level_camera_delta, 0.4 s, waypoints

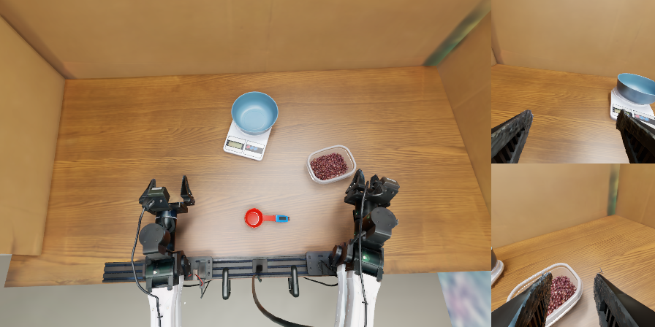R 342 729 221, 25 21 95, 95 14 -28, 42. L -239 722 204, -5 9 99, 99 -10 6, 89. Camera 908, -2 94 34, 100 2 0

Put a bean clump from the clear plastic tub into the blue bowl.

R485495520469482493493
